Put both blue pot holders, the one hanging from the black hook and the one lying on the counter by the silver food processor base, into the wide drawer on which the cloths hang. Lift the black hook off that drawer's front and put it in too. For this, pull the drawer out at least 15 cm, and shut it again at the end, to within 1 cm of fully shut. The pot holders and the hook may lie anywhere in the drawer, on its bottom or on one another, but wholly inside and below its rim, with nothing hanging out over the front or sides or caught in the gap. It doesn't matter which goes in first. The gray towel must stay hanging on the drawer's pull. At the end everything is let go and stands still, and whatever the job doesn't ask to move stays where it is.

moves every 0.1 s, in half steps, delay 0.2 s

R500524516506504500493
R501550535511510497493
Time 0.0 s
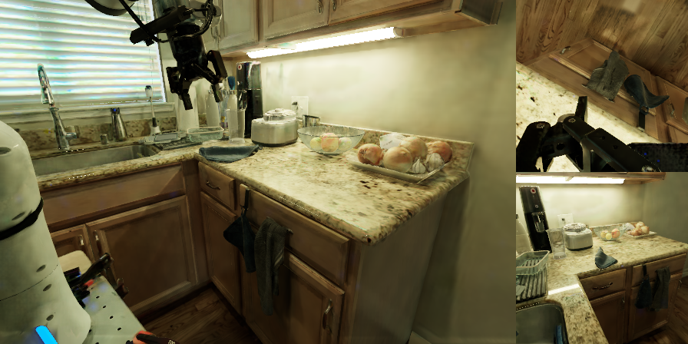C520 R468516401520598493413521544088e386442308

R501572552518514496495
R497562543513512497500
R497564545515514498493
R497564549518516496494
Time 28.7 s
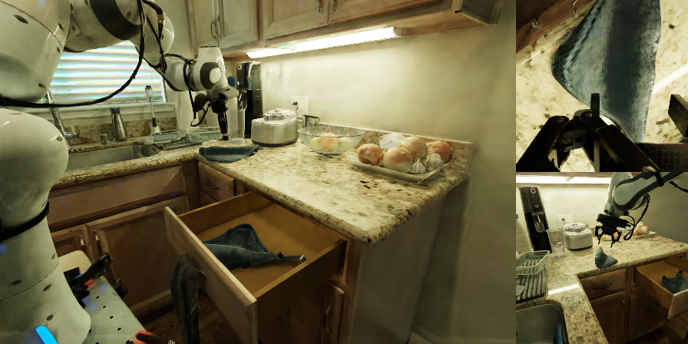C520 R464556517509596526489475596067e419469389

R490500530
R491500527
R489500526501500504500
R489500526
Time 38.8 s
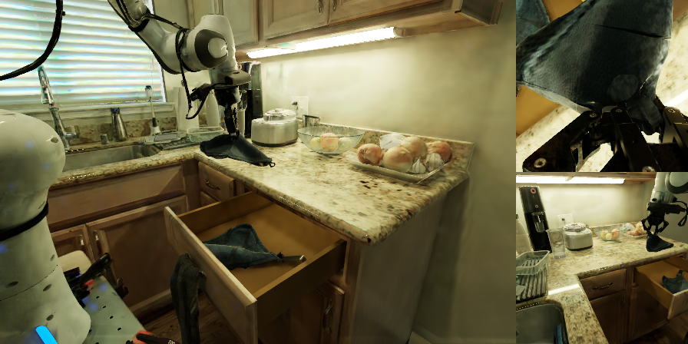C520 R480546455510599512500488599025e416442349

R500504405
R501504403499498502490
R500504399498498501490
R502506389
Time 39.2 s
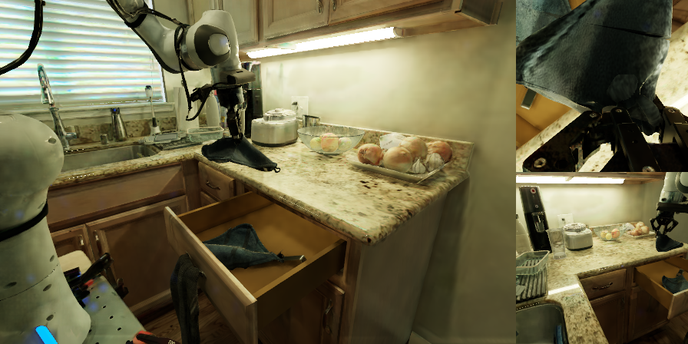C520 R484546443511599509503490600025e415440342

R498506404499498504490
R495506401499498504490
R495506400497498503490
R498506390
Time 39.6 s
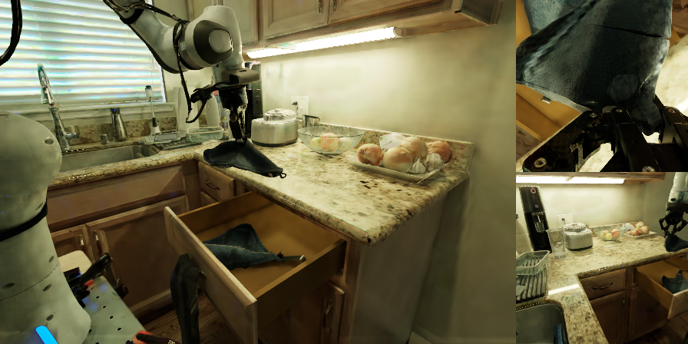C520 R487546431512599507505492600025e414439335

R493506407497496505490
R492506403498498506490
R493506401497498505490
R496508391497498505478
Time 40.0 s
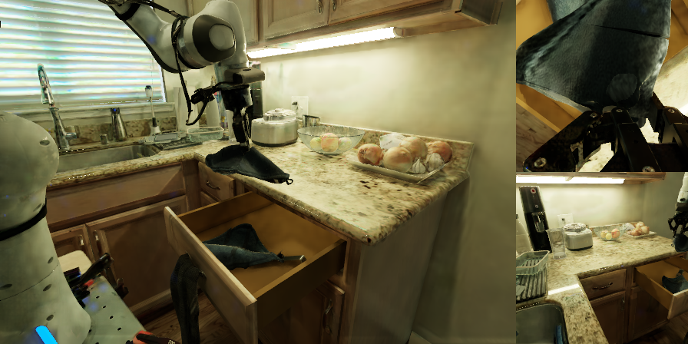C520 R491546419512599505507495600023e413438329

R491508409497496505478
R489514408498496506478
R490522406497498505490
R490526406497498505490
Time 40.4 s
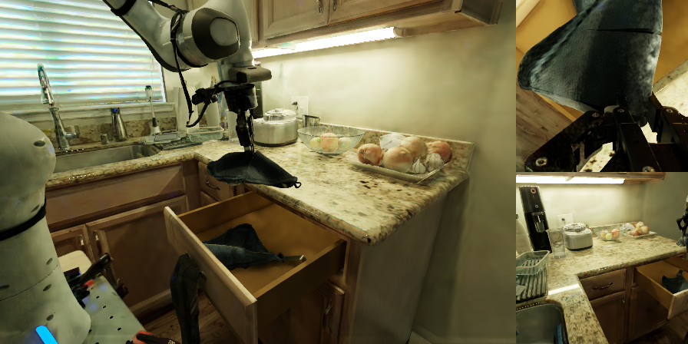C520 R494547407512599502509497600022e411438323

R489542408497498505490
R489556414498496506490
R484554434501496504490
R484568450503494503490
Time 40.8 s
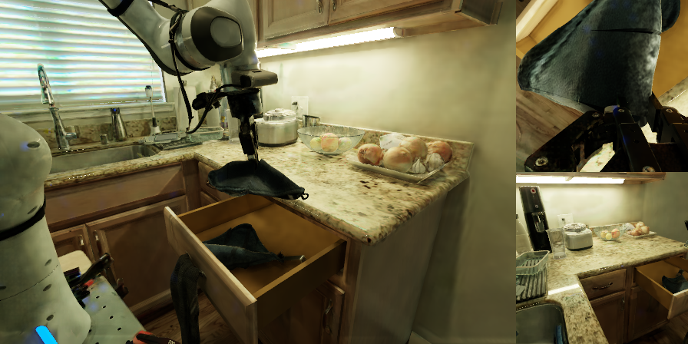C520 R497551393511599497512501599022e410438319

R485582463503494503490
R485578471503492503490
R487590478503492503490
R488598484503494503490
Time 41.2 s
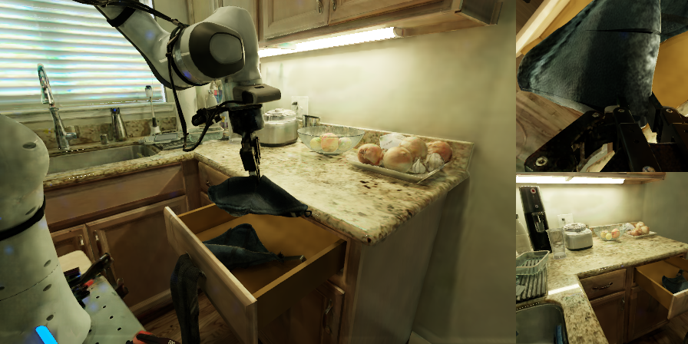C520 R497559387511599497513501599022e411438320

R487604486501494502490
R486610490501494502490
R485612494503494503490
R485612496503496505490
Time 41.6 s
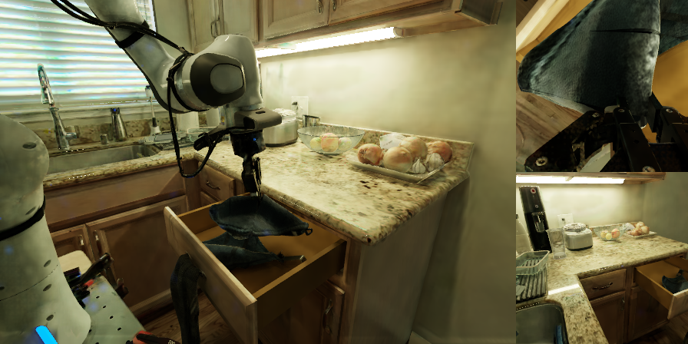C520 R498570386512599497512502599022e415439326

R485612494503496505490
R487612495
R489610493
R490610491
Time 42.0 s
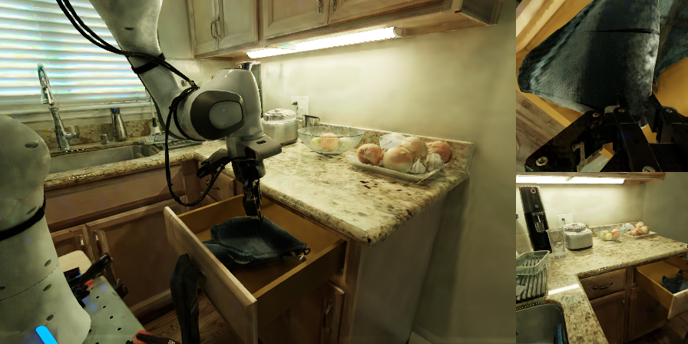C520 R497585386511599498511501599021e422441339

R490608489
R495604488
R500598485
R504582485e563546545
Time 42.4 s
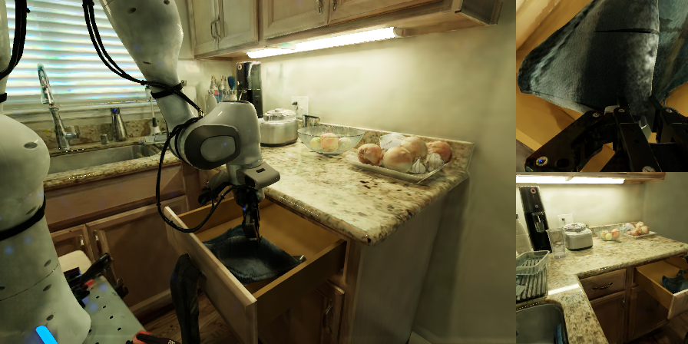C520 R496600387510600499511500599021e429446353

R506566485e556540529
R505540487501498498530
R496522484500498500530
R490512485498498499530
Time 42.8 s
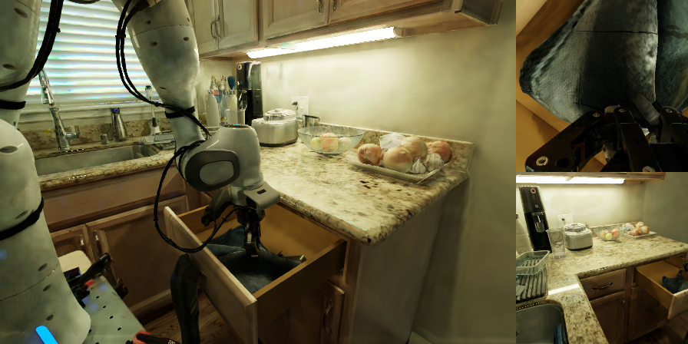C520 R497612387510599499511500599021e436453361

R491504485498498499521
R495472486501498498513
R495446486
R487414486
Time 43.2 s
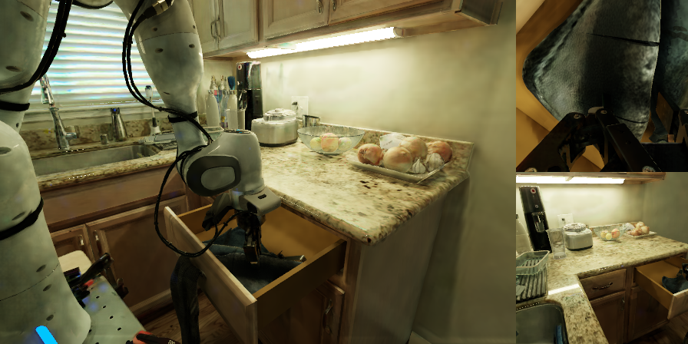C520 R497614387510600499511500599051e437453362

R474388487
R453364490
R435352489
R420348489504502507500
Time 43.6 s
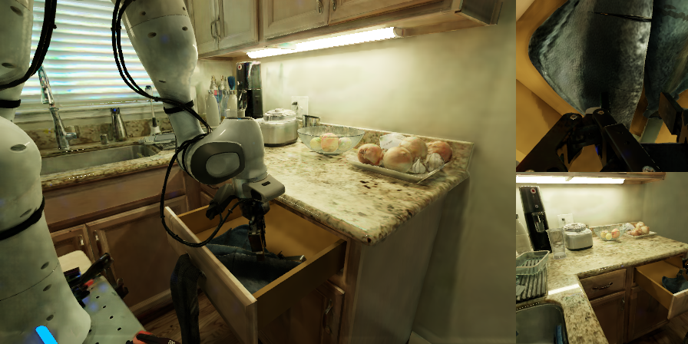C520 R500604387513599497509502600051e432449358

R412348487506502508500
R423390486508502508500
R435436487509502506500
R448476484507502506500
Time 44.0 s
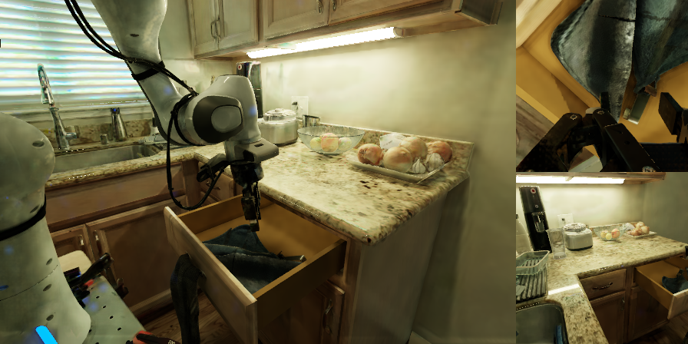C520 R496583388513599496509503600051e421440339

R457502482503502505500
R465510483
R469510486
R476504490
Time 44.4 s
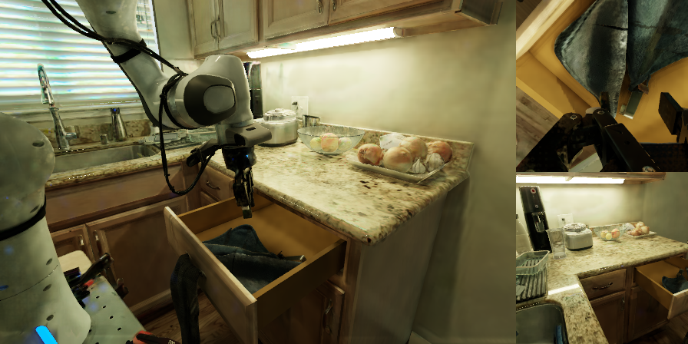C520 R492577387512599498509501600051e417439328

R483498495
R490496499
R496496501
hold
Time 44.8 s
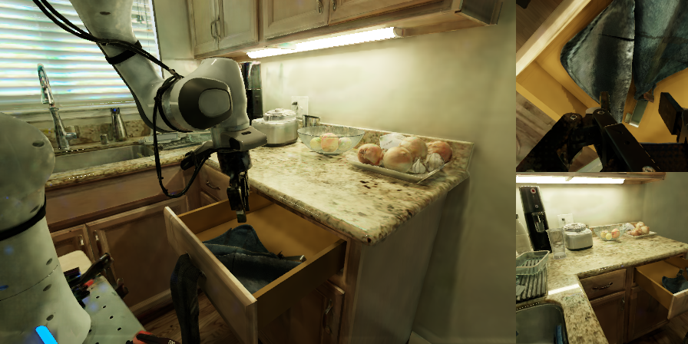C520 R489578385511599498510501600051e416439326

hold
hold
hold
hold
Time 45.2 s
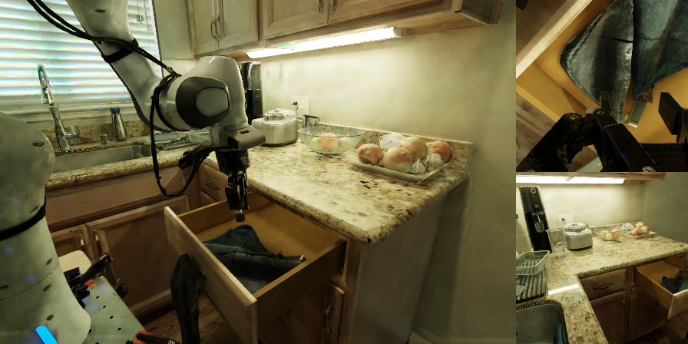C520 R489577385511599499510500600051e415438325

R504502501
R504502501
R504502501
R504502501
R504502501
R504502501
R504502501
R504500501
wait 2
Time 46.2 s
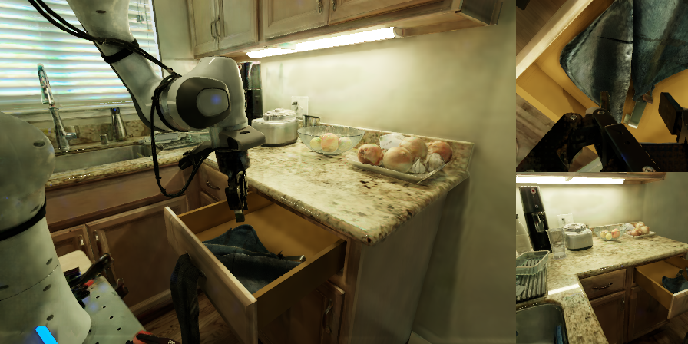C520 R489578386511599499510500600051e416438325

hold
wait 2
R472502511499490502500
R444504523499480504500
R419506532499472504500
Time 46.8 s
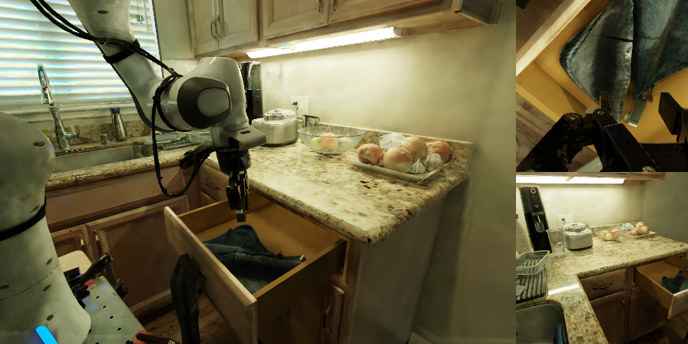C520 R489578386511599499510500600051e416438326

R425506526501474504500
R419502524501472504500
R415500523503470505500
R404500526503466505500
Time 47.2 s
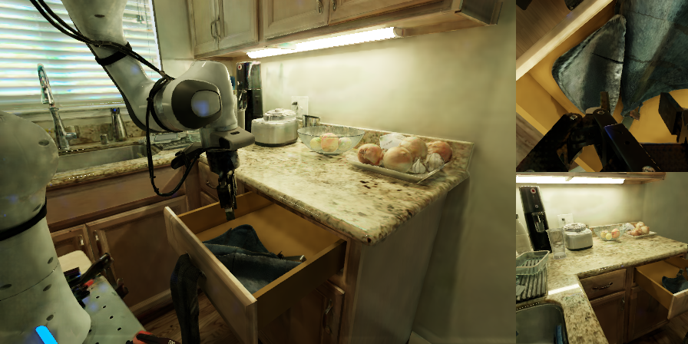C520 R481579391509600498500502600051e415438326

R421498518503472505500
R419498518503470505500
R416498521502468507500
R405500525502466507500
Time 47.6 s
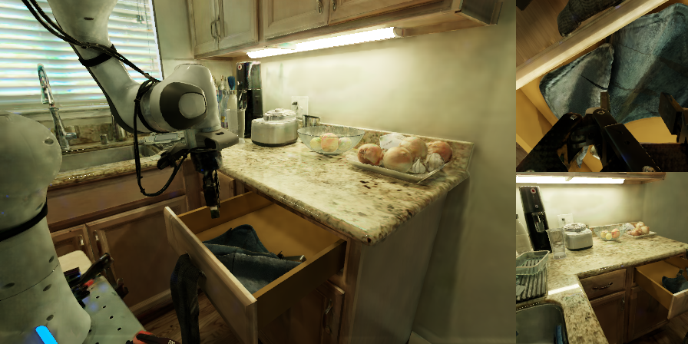C520 R470581395508600498488503599051e414438325

R420498520502472507500
R416500519504472507500
R414500521504470507500
R404502526504468507500
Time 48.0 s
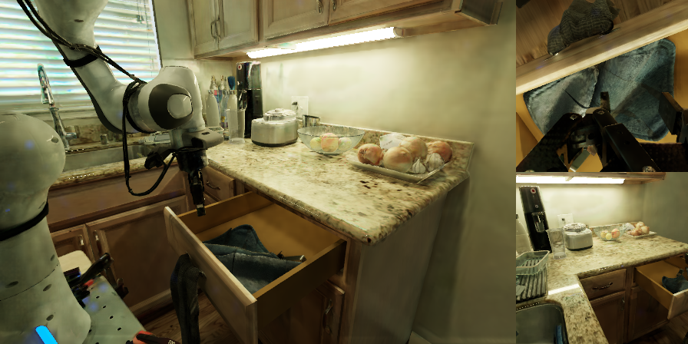C520 R459581400507600498474504597051e413438324

R420500520504474507500
R420500522502472507500
R417500524502470507500
R408502527502466509500
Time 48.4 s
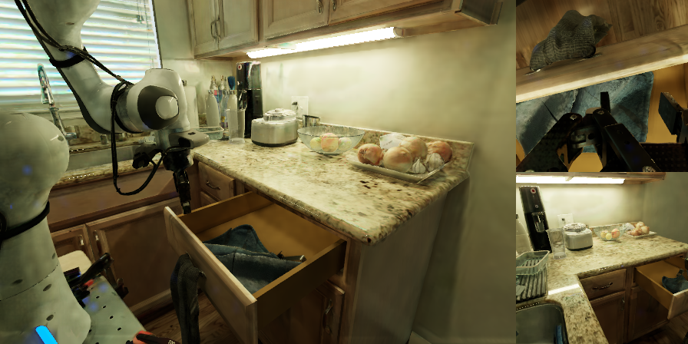C520 R447582404505600498462503592051e412438325

R425504519502474507500
R427514518502472507500
R427526518503470505500
R431530519503472505500
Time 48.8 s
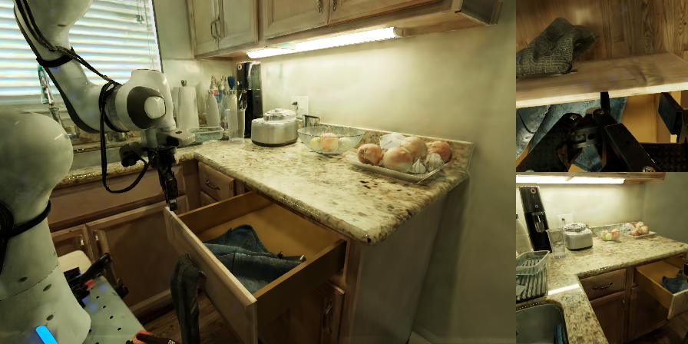C520 R436582409503600499450502587051e412438326

R452556516504480501500
R476578512507488498500
R492588506507492496500
R505582505505494497500
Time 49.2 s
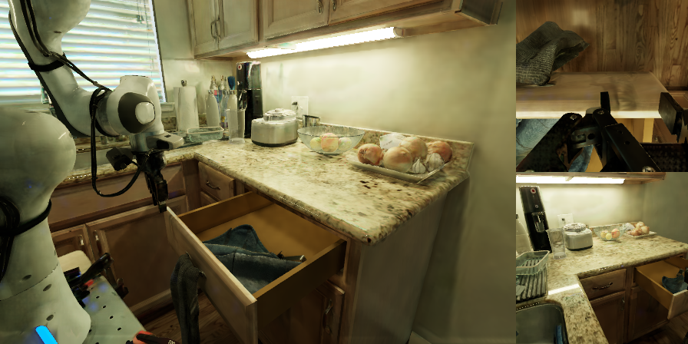C520 R427586412502600500441501581051e411438332

R510572509
R517548515
R522528520
R526514527
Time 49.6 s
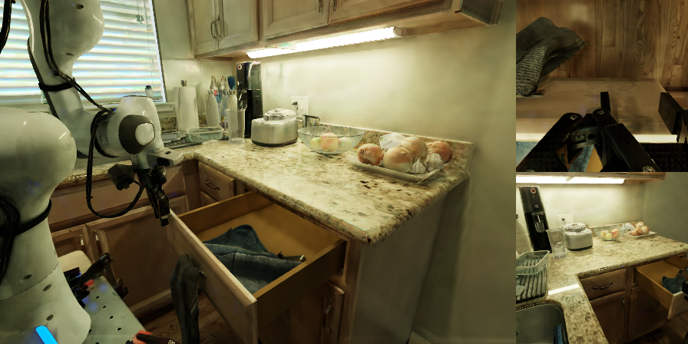C520 R427598412504600501440501580051e410440346

R529506530
R542502538507496498500
R558500548507498496500
R579500562511498490500
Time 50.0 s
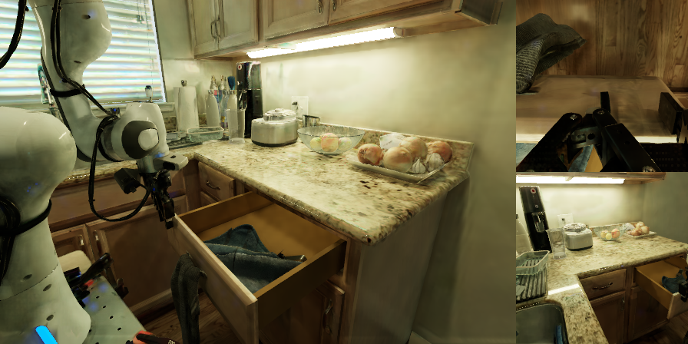C520 R429600415504600500439502579051e410442352

R595500572514498487500
R593500570516498486500
R599504574519498482500
R600506576520496480500
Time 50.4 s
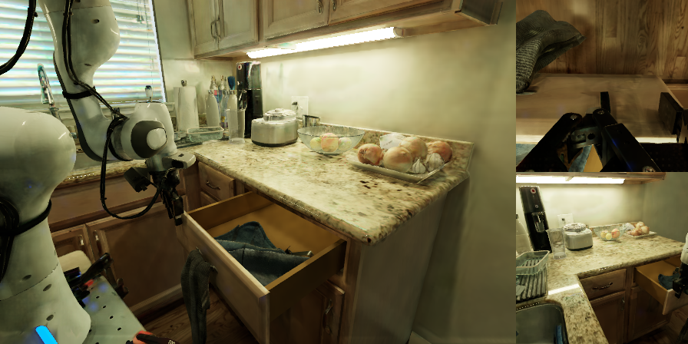C520 R437600421507600503440502580051e411444357

R598508575520498478500
R598516575520498478500
R599524574519498476500
R595530571518498478500
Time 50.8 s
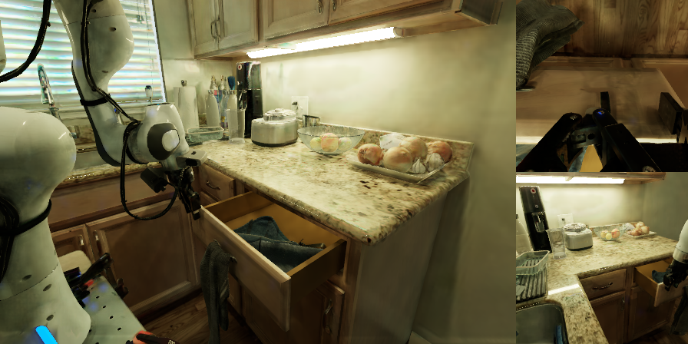C520 R447601429514598510439501579051e411447363

R593536572518498478500
R593538572518498478500
R593538572516498477500
R595538572516500477500
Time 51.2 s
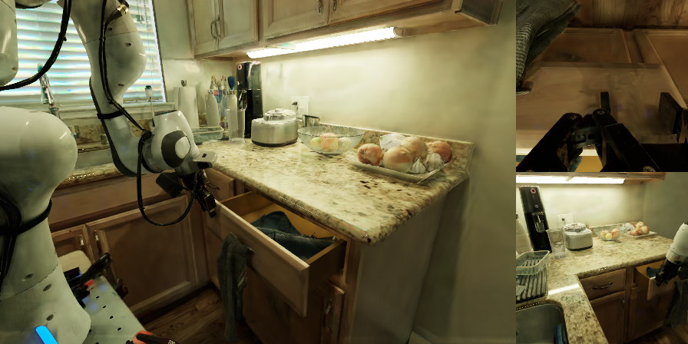C520 R458604438523596518439500579051e411453373

R597538573518500478500
R597536573518500478500
R576526555515500483500
R572520550512500485500
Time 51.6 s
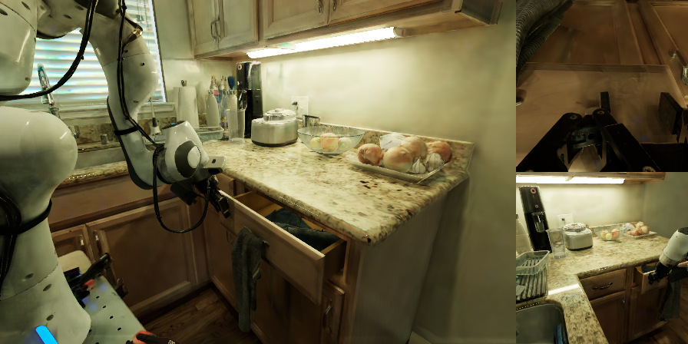C520 R470610447532591524439501579051e410463385

R566512546511500488500
R563506543511500490500
R559502536510500492500
R555500533508500494500
